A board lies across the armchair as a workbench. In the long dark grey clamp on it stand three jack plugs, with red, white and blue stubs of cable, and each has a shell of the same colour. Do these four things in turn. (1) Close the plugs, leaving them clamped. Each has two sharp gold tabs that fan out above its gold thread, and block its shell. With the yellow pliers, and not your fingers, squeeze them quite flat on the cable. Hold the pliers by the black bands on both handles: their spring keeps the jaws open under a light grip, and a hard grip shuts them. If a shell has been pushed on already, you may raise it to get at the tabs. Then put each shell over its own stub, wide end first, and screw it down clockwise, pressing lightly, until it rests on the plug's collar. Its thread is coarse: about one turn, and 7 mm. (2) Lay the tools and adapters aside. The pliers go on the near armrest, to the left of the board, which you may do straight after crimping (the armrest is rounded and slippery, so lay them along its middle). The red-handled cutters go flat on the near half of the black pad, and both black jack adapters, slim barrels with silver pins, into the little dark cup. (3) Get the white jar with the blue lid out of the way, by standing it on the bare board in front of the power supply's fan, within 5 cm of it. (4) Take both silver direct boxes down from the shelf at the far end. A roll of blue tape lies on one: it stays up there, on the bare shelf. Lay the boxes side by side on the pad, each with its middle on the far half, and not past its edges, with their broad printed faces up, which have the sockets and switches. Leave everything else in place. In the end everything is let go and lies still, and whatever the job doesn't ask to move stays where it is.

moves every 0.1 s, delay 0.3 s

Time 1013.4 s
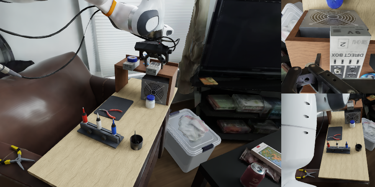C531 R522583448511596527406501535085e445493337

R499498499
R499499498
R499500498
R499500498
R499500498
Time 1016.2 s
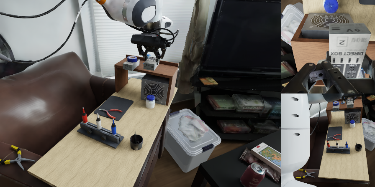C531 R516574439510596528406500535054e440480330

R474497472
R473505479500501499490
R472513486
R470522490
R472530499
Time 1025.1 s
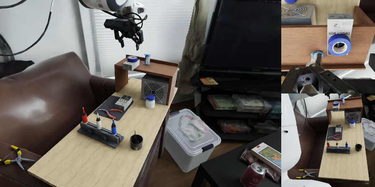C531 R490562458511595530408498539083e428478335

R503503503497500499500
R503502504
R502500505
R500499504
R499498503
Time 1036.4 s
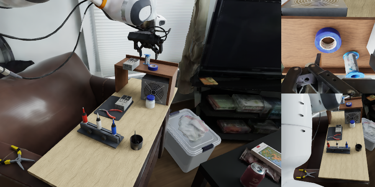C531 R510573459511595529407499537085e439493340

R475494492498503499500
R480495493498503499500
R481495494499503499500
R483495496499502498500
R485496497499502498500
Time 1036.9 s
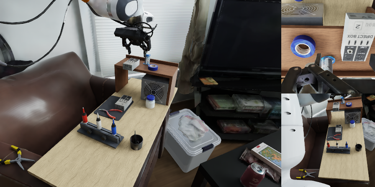C531 R498571458510595528407498537085e432485338

R487496497499502498500
R489497497498503498500
R490497497498503498500
R491496498498503498500
R493497498499502498500
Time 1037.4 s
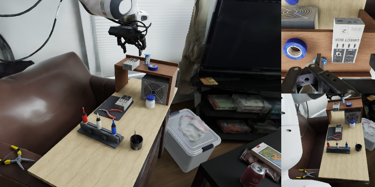C531 R492570457509595528407498537085e429481337

R496497499499502498500
R498498498499502498500
R499499499498502498500
R500499500498502498500
R500499500499502497500
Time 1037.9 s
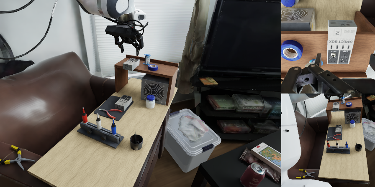C531 R489569457509595528407498537085e427480336

R500499500499502497500
R500499500499502498500
hold
hold
hold
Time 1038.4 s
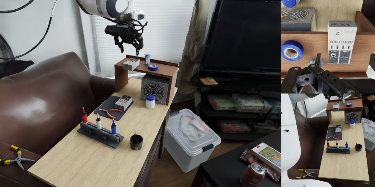C531 R489569457511596528408499538085e427479336

hold
hold
hold
hold
R501511503
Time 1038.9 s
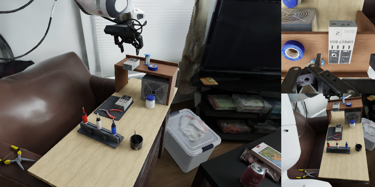C531 R490569457511596527408500539085e427480337

R502521505
R503527508
R503524509
R504523511
R504520512
R504518513
R504516514
R504515515502500500500
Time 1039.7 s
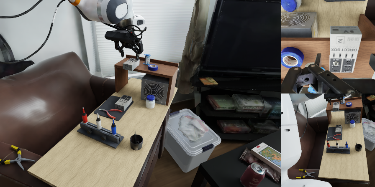C531 R490576456512596526408501539085e427482338

R503514515
R503514515
R503514515
R503511514
R503508514
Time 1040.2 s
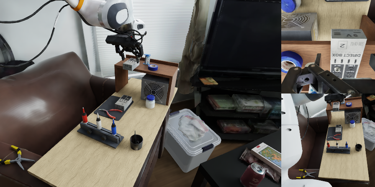C531 R491580457512596525408501539085e428484339

R503506513
R502504512
R502504512
R502504511
R502505510
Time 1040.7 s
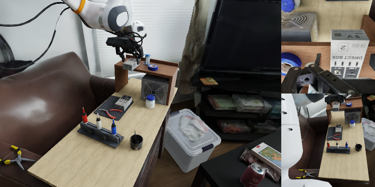C531 R491582458513596525408502539085e428486341

R501504508
R501503505
R501500502
hold
R500498499
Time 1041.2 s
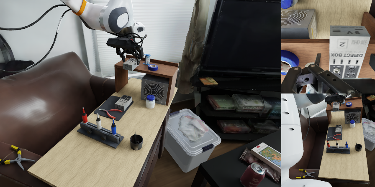C531 R491583460513596526408501539085e429488342

R499498499
R498499498
R498500498
R499500498
R499500498
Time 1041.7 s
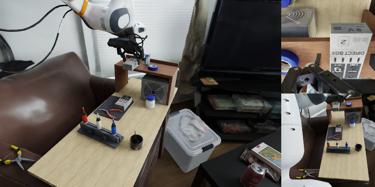C531 R492583461512595527408500540085e429489342

R499500498
R499500498
R499500498499500500460
R499500498499500500460
R499500498499500500460
R499500498499500500460
R499500498499500500460
R499500498499500500460
R499500498499500500460
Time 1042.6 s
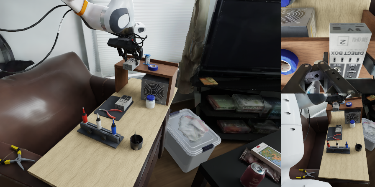C531 R492583461512595527408500540054e429489342

R499500498499500500460
R499500498
R499500498
R499500498
R499500498
R496480493
R492460488
R485461476
R479467466
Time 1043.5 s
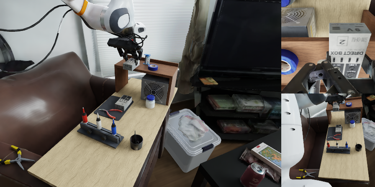C531 R491583461512596527408500539054e429487341

R474481457
R480490465
R480503468
R480512471503499498490
R478518472503499497490
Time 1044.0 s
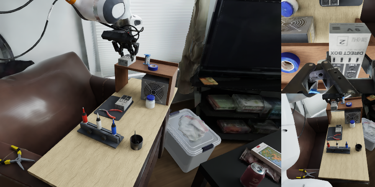C531 R484575451510597524408499539054e425478336

R480526479503499497490
R481530488504499497490
R484534495504499498490
R490523501505500498490
R492525505505500498490
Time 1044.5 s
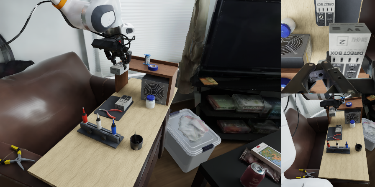C531 R476585441510597523408500538054e421472332

R492529508505500498490
R490536509505500498490
R493529511505500498490
R493531511505500498490
R493533511505500498490
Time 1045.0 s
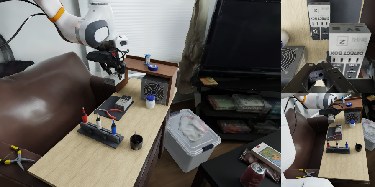C531 R470597438510597523407500538054e420474334

R491537511505500499490
R494528511505500499490
R496528511505500498490
R499525511505500498490
R500524511505500498490
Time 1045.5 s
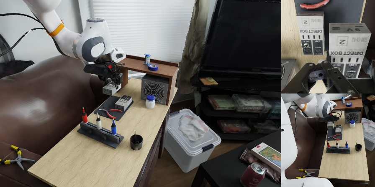C531 R466612437509597523407500537054e420480338

R501518512505501498490
R502516513505501499490
R503512513506501499490
R503510515506500499490
R504509515506500499490
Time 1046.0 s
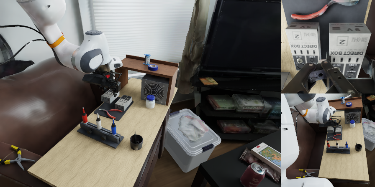C531 R464621435510597522407501537054e421485342

R505508515505500499490
R506507515505500499490
R506507515506500499490
R506507515506500499490
R506504515506500499490
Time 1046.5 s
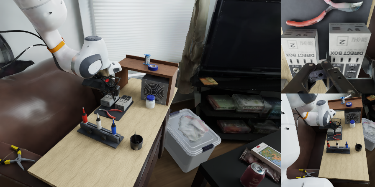C531 R463626435510597522407501537054e421487343

R506501515505501499490
R506499516506501499490
R506499516506501499490
R506499516505501499490
R506499516505500499490
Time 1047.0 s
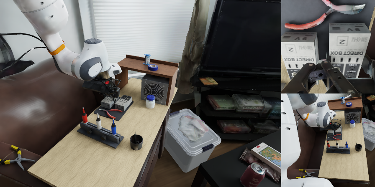C531 R463628435510597523407501537054e422489344

R505499513504500500490
R503500509503500500490
R502500505
hold
hold
R498499499
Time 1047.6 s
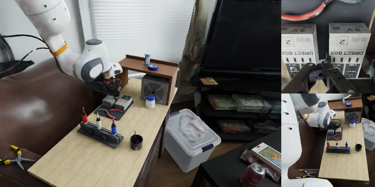C531 R465628439511596527407500538054e423490345

R499499499
R499499498
R500499498
R500499498
R500499498
R500499498
R500499498
R500499498500500500514
R500499498500500500513
R500499498500500500513
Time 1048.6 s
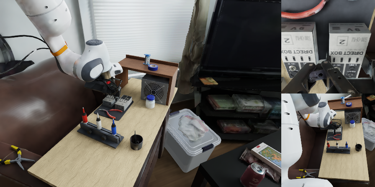C531 R465628439511596527407500537054e423491345

R499499498500500500508
R499500497
R499501497
R499501497
R499501497
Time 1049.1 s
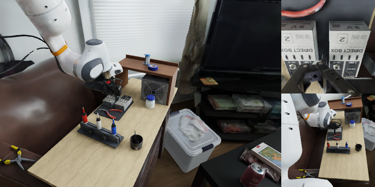C531 R465627439511595528407500537067e423490345

hold
hold
hold
R499476499
R498452498
R496431492
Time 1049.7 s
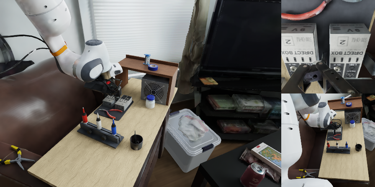C531 R465628438511596527407500537067e423488344

R493420483
R489418474496500501500
R485420468496500500500
R487446472496500500500
R490471477496500500500
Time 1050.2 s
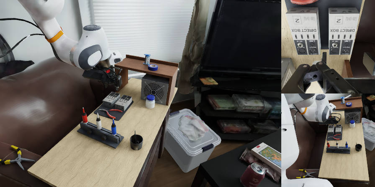C531 R465606439511595531407499537067e420478337

R494493483495501500500
R499504489495501499500
R500506494496501499500
R501505497496501499500
R500503500497502499500
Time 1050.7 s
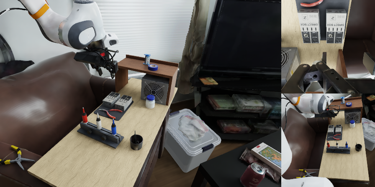C531 R462591433510595530407498536067e416466326

R501501502
R501501504
R502500504
R502501504
R502501503
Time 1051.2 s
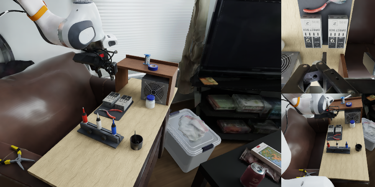C531 R461592431511596527407501537067e415466326

R501502503
R501501502
hold
hold
hold
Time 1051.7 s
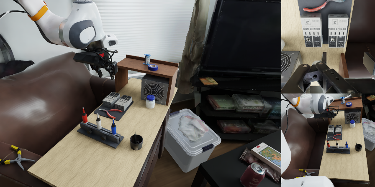C531 R462592432512596527407501538067e415466327

hold
hold
hold
hold
hold
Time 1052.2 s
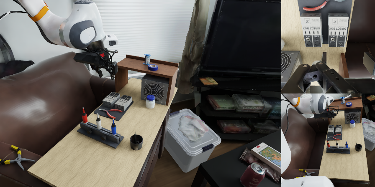C531 R462593432512596527407501538067e415466327

hold
hold
hold
hold
hold
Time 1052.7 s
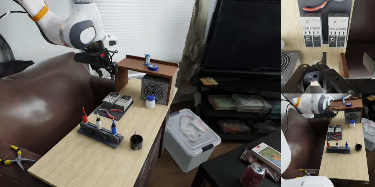C531 R462593432512596527407501538067e415466327

hold
hold
